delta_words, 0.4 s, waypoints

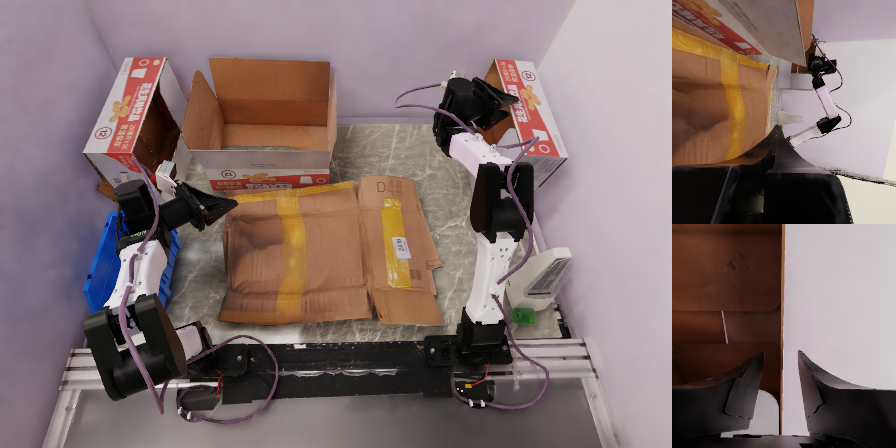R 457 685 758, 84 5 54, 6 -100 0, 48. L -210 730 478, 69 22 69, 25 -97 5, 0. Camera 943, 3 86 50, 100 -4 0

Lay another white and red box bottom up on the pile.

R right 22 up 4 away 12 tipaway 1 ccw 2 close 1 L right 0 tipaway 0
